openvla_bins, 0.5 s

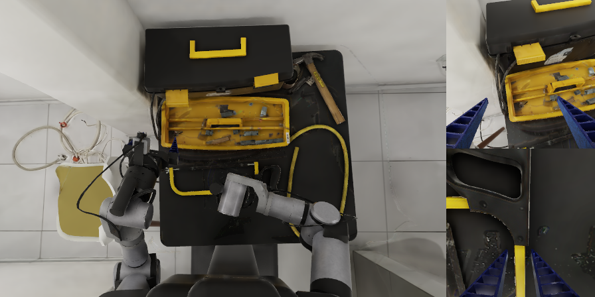R 63 166 1172, 18 9 98, 6 99 -10, 37. L -205 -35 951, 16 -74 65, 99 16 -5, 103. Camera 1200, -4 -10 -99

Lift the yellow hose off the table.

162 126 90 142 128 173 93 128 128 128 128 128 128 255
